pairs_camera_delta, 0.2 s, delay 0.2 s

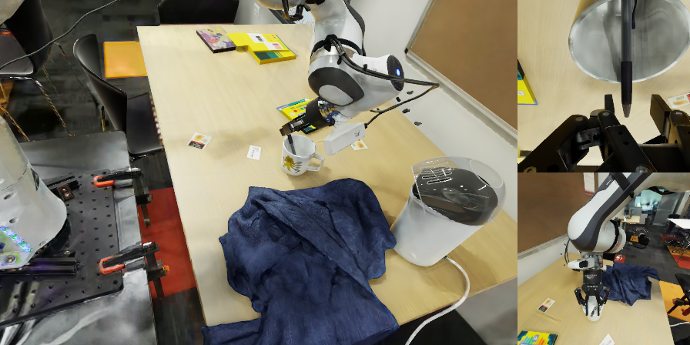R 85 -121 871, -50 19 85, -75 39 -53, 40. Camera 653, 13 -68 -72

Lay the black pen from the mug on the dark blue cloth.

position x=-3 y=+2 z=+13 rotation rx=-0.1 ry=+1.5 rz=-0.5 grip=-1
